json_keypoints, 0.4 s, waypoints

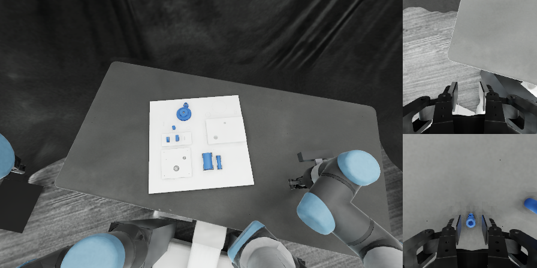R 299 -290 42, 0 1 -100, 26 -97 -1, 28. L 164 506 268, 0 0 -100, 26 -96 0, 29. Camera 143 26 758, 37 7 -93, 18 -98 0
{"right": {"points": [299.4, -290.5, 162.1, 293.1, -266.7, 42.2, 305.4, -312.9, 41.9]}, "left": {"points": [164.3, 505.6, 387.8, 170.4, 482.3, 267.8, 157.4, 529.5, 267.9]}}

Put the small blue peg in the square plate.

{"right": {"points": [298.6, -289.8, 157.4, 292.3, -265.8, 37.6, 304.7, -312.4, 37.3]}, "left": {"points": [164.5, 505.5, 387.9, 170.5, 482.3, 267.8, 157.6, 529.5, 268.0]}}
